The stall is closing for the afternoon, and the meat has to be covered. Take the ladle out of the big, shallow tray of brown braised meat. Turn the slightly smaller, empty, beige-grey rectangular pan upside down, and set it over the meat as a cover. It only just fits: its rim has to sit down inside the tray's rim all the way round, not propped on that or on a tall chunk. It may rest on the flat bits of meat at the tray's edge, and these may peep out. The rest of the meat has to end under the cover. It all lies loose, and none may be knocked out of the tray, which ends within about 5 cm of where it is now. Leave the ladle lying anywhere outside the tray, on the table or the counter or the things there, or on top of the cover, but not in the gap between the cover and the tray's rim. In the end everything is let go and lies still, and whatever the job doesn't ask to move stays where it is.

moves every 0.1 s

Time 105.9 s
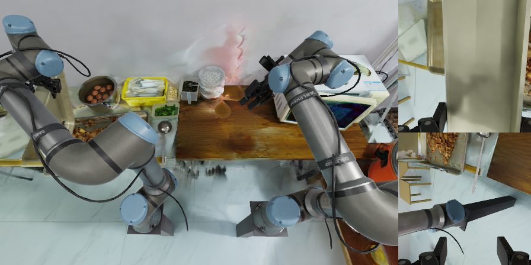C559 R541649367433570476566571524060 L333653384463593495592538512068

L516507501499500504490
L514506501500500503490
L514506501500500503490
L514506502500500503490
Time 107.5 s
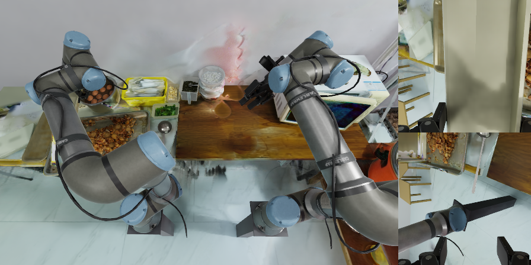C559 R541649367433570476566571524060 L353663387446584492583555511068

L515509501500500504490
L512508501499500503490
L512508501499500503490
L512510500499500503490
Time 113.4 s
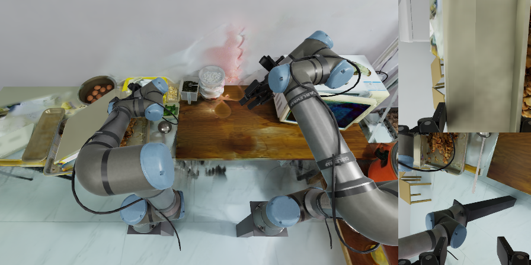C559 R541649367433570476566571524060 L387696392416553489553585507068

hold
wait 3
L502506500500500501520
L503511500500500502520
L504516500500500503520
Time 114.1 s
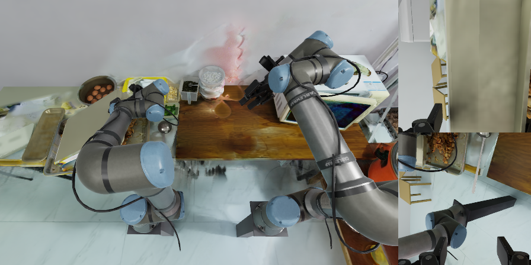C559 R541649367433570476566571524060 L388697392416553489552585506075

L504516500500500503512
L503512500
L502513500
L500513500500500501500
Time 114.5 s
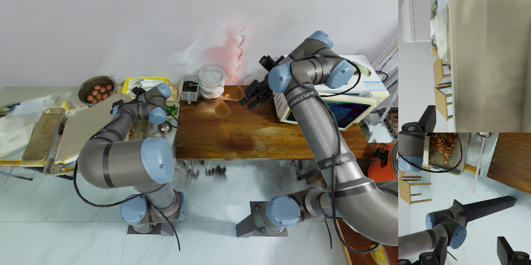C559 R541649367433570476566571524060 L389702392415551489550586506088

L500517500
L500516499500500502500
L500517499
L500517499
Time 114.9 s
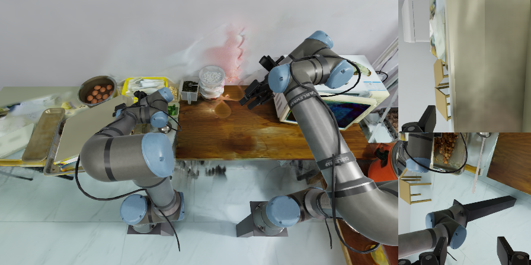C559 R541649367433570476566571524060 L389709392414549489549587506088

L500517500
L499516500500500501500
L498516500
L498516499
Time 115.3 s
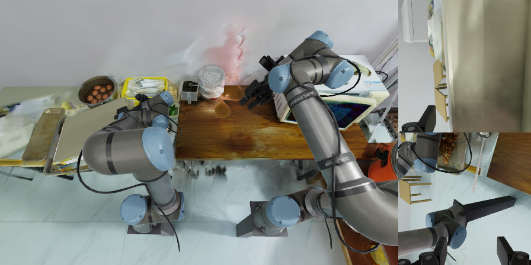C559 R541649367433570476566571524060 L389715392413549489548587506088

L498517499500500502500
L498517499
L497517499
L498515499
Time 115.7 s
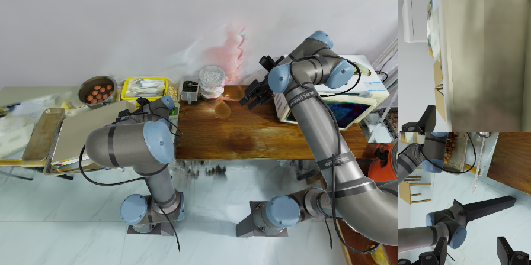C559 R541649367433570476566571524060 L388721392413548489547588506088

L500516499
L502516500
L504516500
L504516500
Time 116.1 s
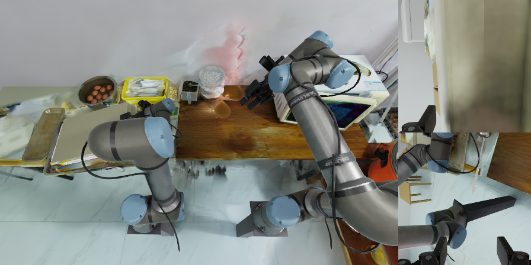C559 R541649367433570476566571524060 L389726392413547489547588506088

L504515500
L504515500
L504513499
L504512499
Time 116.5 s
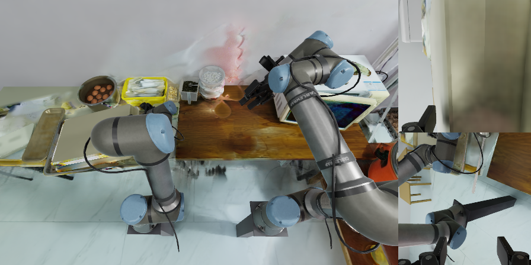C559 R541649367433570476566571524060 L390731393413547489547588506088

L503511499
L502507500
L503506500
L503505500
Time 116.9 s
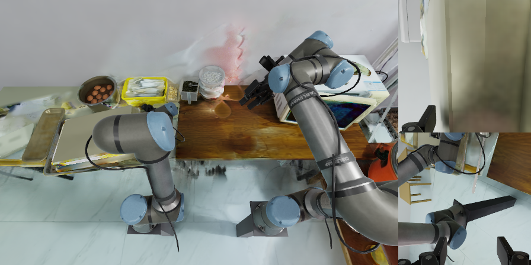C559 R541649367433570476566571524060 L391734393413547489547588506088

L504507500
L504506500
L504506500
L504505500500500499500
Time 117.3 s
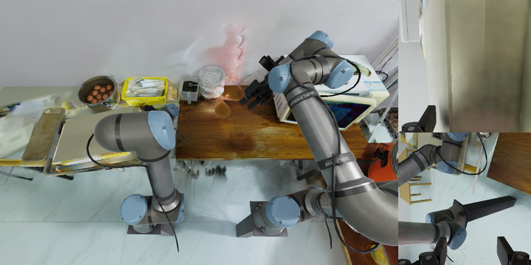C559 R541649367433570476566571524060 L392736393413547489547588506088

L503504501
L503503501
L503503501
L503503500
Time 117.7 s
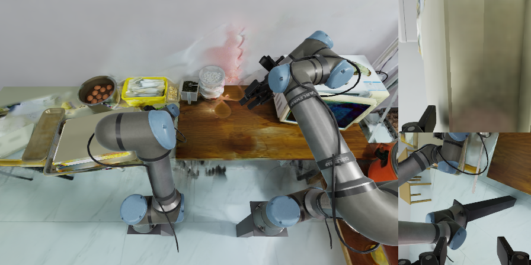C559 R541649367433570476566571524060 L393738393413548489548588506088

L502503500
L502502500
L502502500
L502502500
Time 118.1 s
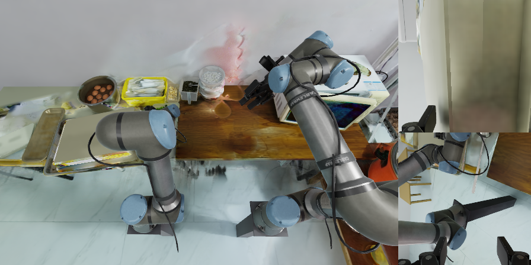C559 R541649367433570476566571524060 L394739393413548489548588506088

L502502500
L502502500500500499500
L502502500
L501502500
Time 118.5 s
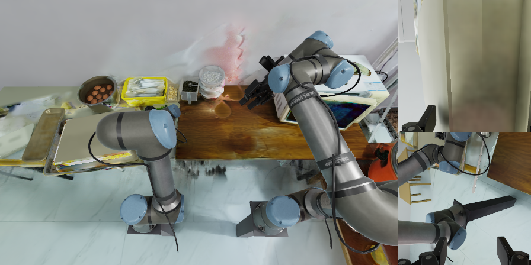C559 R541649367433570476566571524060 L395740393414549488549587506088

L501502501
L501502501
L502502501
hold
